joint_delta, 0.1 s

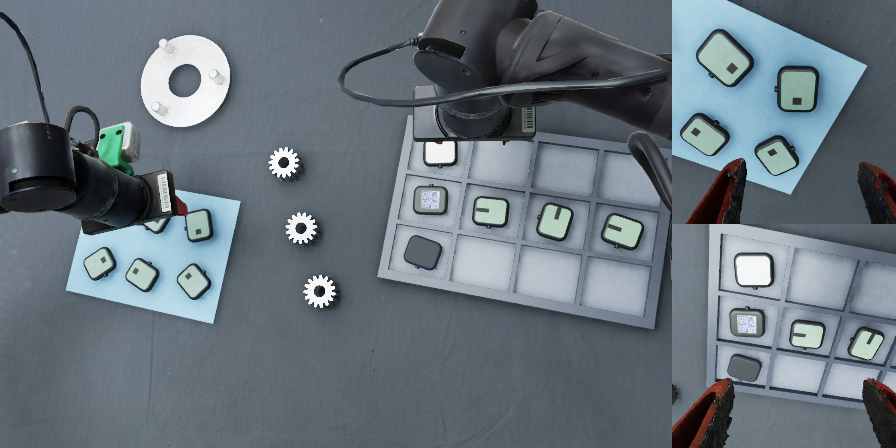R joints 40 146 -84 -2 -89 64, 485 -214 189, 0 0 -100, -3 -100 0, 59. L joints -32 150 -74 11 87 -87, 428 157 126, 0 0 -100, 19 -98 0, 54. Camera 298 -215 852, 15 21 -97, 0 -98 -21

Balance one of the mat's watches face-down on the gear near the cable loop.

R500500500500500500499 L542508470539484523499
